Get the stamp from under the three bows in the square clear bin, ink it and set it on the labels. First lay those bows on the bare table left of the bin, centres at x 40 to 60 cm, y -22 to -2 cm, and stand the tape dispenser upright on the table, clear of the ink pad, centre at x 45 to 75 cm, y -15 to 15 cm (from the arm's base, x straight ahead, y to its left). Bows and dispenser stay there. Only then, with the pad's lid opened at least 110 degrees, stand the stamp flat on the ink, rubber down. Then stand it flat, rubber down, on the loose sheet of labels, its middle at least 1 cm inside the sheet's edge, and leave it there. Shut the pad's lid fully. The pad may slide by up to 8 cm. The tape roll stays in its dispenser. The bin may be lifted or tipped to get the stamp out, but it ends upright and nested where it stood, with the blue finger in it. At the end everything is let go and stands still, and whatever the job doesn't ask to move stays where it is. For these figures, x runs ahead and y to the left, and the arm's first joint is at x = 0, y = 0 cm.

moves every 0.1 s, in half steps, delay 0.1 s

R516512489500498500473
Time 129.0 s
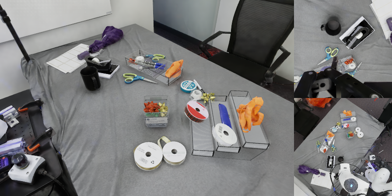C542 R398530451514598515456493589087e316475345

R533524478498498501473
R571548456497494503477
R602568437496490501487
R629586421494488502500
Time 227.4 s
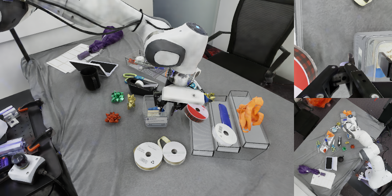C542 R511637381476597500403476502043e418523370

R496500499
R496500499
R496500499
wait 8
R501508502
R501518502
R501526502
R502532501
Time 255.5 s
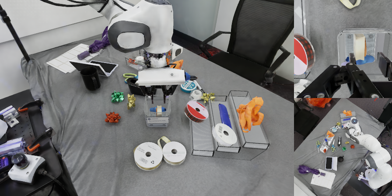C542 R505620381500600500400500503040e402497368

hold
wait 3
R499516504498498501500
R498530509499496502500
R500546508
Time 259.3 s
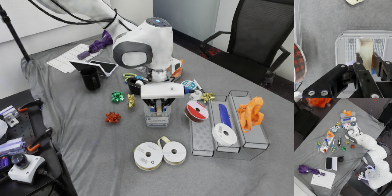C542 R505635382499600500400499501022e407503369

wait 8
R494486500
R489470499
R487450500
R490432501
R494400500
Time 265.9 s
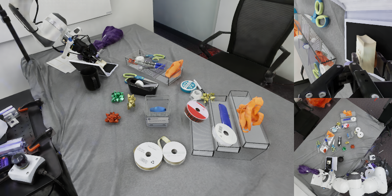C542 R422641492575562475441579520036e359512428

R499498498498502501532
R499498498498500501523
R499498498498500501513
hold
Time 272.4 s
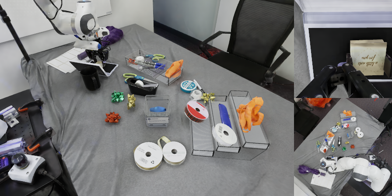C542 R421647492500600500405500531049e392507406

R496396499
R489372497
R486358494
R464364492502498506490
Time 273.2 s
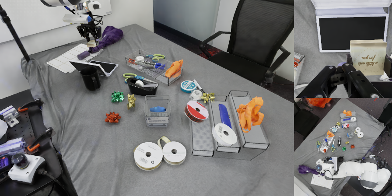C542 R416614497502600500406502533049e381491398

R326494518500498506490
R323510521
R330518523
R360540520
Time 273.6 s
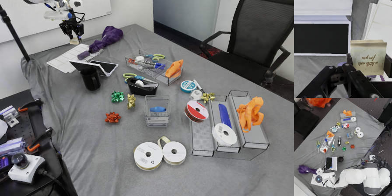C542 R390612501501600498405502531049e373488399

R391560519505502503490
R432586516505502503490
R462610513505502503490
R481626514506502505490
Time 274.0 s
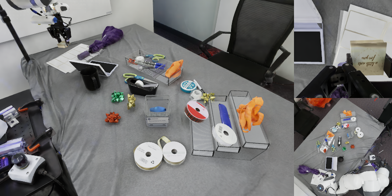C542 R373619503502600498405502531049e369489404

R489632514506500507490
R490624515504500507490
R491612517504500505490
R492584521506500505490
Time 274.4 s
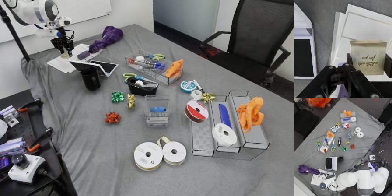C542 R372636502501600498405502532049e372496411

R490562524506500505490
R492544521506500505490
R493534519505500503490
R494532516505500503490
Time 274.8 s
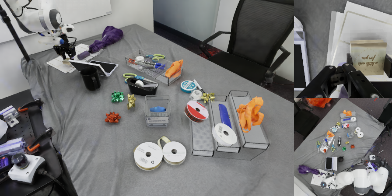C542 R372644502501600497405502532049e374502415

R494532514505502503490
R492528515506502505490
R492522515506500505490
R494518514506500505490
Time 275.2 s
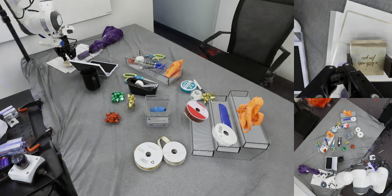C542 R372647502501600497405502532049e374503416

R494516514506500505490
R494514514506500505490
R494514514506500505490
R495514512
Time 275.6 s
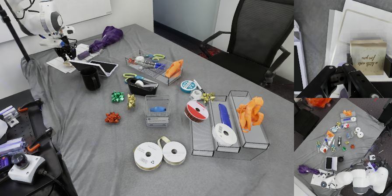C542 R372647503501600498405501532049e374504417

R496510507
R498508507
R499508504
R499508502
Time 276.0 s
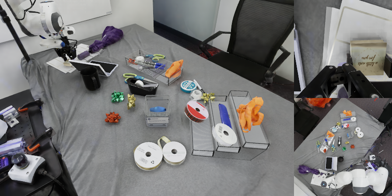C542 R371648504500600499405500532049e374504417

R499508502502500501523
R499508502502500501523
R499508502501500502523
R499504498500500500516
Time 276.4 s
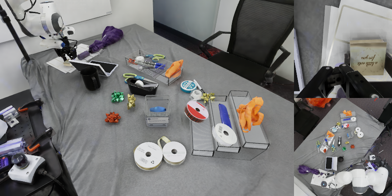C542 R371649504500600500405500532060e375505417

R502498499500500500506
R504494499
R503492497
R501492498
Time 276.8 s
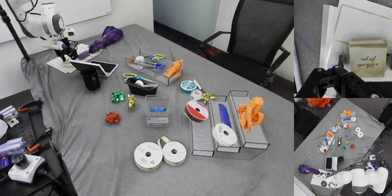C542 R371650504499600500405499532072e375506418

R501494496
R499494496
R499494496
R499494496
R499472496
R499452496
R498414492
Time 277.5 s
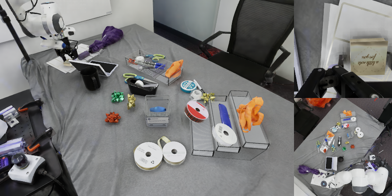C542 R371648505499600501405499532071e375505417

R498384486
R496354480
R495336474494498502500
R504350455494496502460
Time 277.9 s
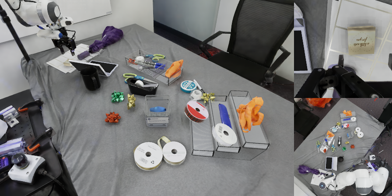C542 R372632507500600502406499533071e373497411

R514372435494496502460
R535418398494496502460
R553456370494498502460
R567484345494498502460
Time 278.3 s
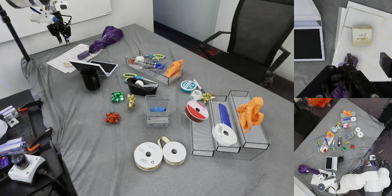C542 R376614501500600502406500533043e368486399

R572496335497498503462
R574498332501496502472
R572496335502496501482
R566498349502498499492
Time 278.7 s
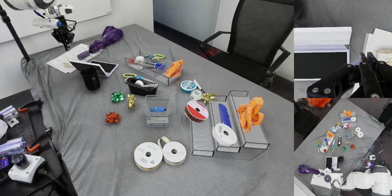C542 R388614479499600499406499533004e364478388

R560502364
R546526401
R534552432
R520576463
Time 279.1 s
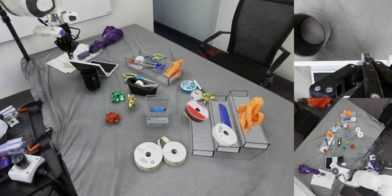C542 R398616459499600498406500534000e360475381

R516592483
R510588497
R506578507
R501552512
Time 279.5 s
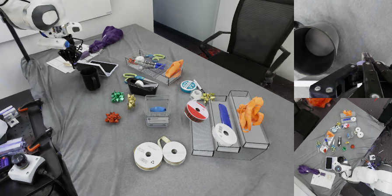C542 R401627454501600499405501532000e366477382

R501528516
R502512520
R502504520
R501504518
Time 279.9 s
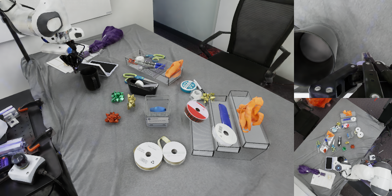C542 R401631454499600499405500532000e371479384

R502506514
R501506512
R502506508
R501504504
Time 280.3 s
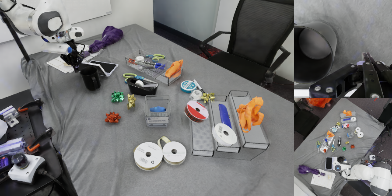C542 R401631455500600499405500532000e371480385

hold
hold
hold
hold
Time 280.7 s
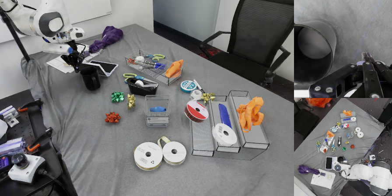C542 R401632456499600500405499532000e372480386

hold
R504486513
R510474528
R515466544
R513460552
R514462561
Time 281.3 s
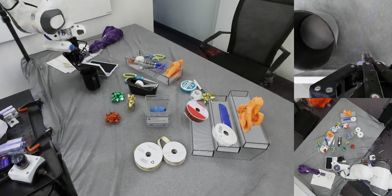C542 R404629460501600501405500532000e371480386

R514466569
R515476579
R517486587498502507500
R518500591498500507500
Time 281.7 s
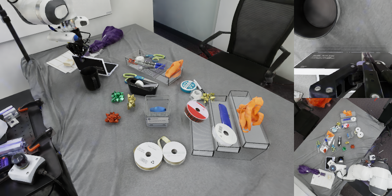C542 R408624470502600501405502532000e372482388

R523514591498500507500
R524530589495500506500
R527542586495502504500
R527558579495502504500
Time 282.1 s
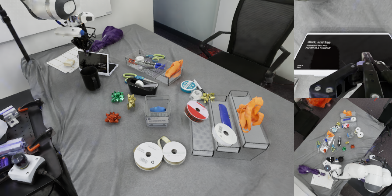C542 R411624483501600502405500532000e377487394

R526568576495500504500
R522570562495500504500
R520568553495500504500
R516558539495502504500
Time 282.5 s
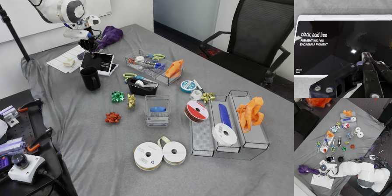C542 R414633493500600502405500532000e383496402

R513550530
R510540520
R506532515
R505526509
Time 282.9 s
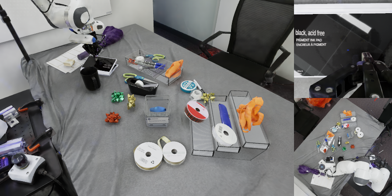C542 R415640498500600502405499532000e387503407

R504522507
R504516505
R503514503
R503512503
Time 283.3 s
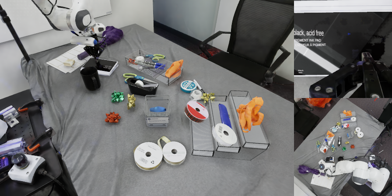C542 R416644499499600501405499532000e388506409

R503512503
R503512503
R501512504
R501510502
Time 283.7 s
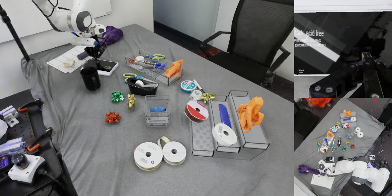C542 R416645499499600501405499532000e388507410

R501506502
R501504502
R501504502
R501504502
R501504502
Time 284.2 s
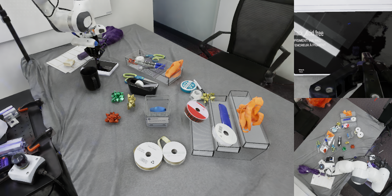C542 R416646499499600501405499532000e388508410

R500504500
R499504498
R499504498
R499504498
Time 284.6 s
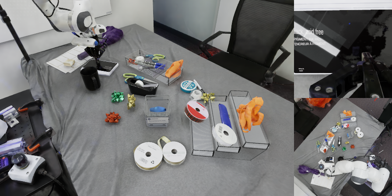C542 R416646499500600500405499532000e388508411

R499504498
R499504498
R499504498
R499508496
R499514496
R499514498
R499514498
R499514498
R499514498
R499514496
R499514498
R499514496
R499514498
R499488496
R499462496
R495414489500500500540
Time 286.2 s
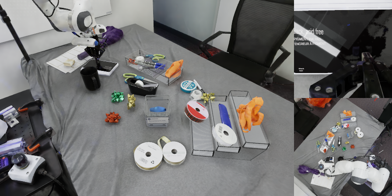C542 R416646499500600500405500532000e388508410

R491368482500500500540
R483336472501500502540
R476324459501498502540
R475352451501496502540
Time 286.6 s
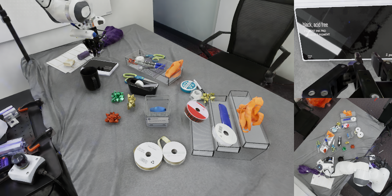C542 R417632501500600500406500534027e385502407

R475388449499494502540
R478434454499494502540
R481464462499494504537
R483482470499494504528
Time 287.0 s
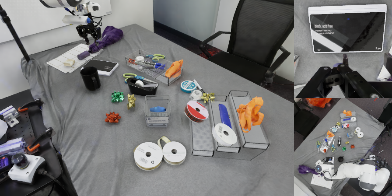C542 R416617498501600500406501534064e380493401

R484486475501494504519
R487486477501494504509
R487484479501494504500
R491482482
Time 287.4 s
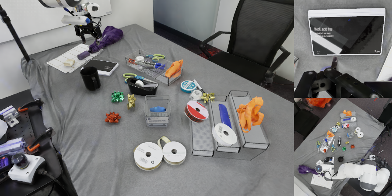C542 R415617497500600499406501533088e379492400

R494484487
R496490493
R497496497
hold
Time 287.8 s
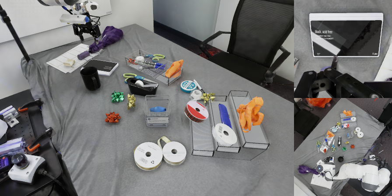C542 R414615494500600500405500532088e378490398

R501504504
R502504506
R502504506
R502504506
R502504506
R502504506
R502504506
R502504506
R502504506
R502504506
R502502506
R504502505
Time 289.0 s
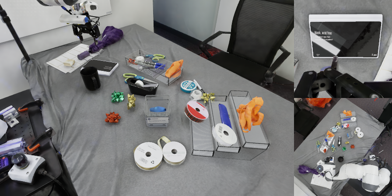C542 R413615494499600500405500531088e378489398

R504500505
R503500503
hold
hold
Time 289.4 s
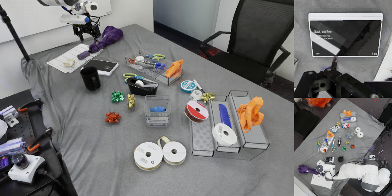C542 R414615495499600500405499532088e378490398

hold
hold
hold
hold
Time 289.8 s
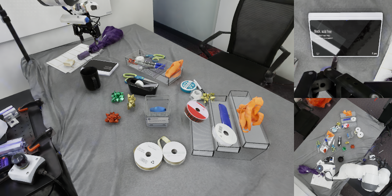C542 R414615495499600500405499532088e378490398

hold
hold
hold
hold
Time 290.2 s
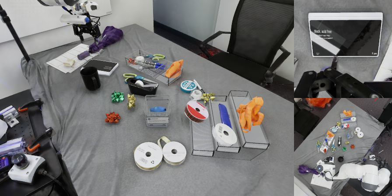C542 R414615495499600500405499532088e378490398

hold
hold
hold
hold
